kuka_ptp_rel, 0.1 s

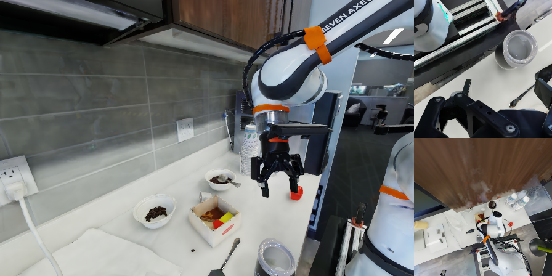R joints 0 -35 3 -162 19 106 20, 231 83 207, -35 27 -90, 48 88 7, 84. Camera 108 477 485, 67 -68 -30, -71 -70 -2

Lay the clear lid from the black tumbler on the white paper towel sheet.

PTP_REL {A1 0.70, A2 1.54, A3 0.81, A4 -0.41, A5 1.73, A6 1.80, A7 1.23}
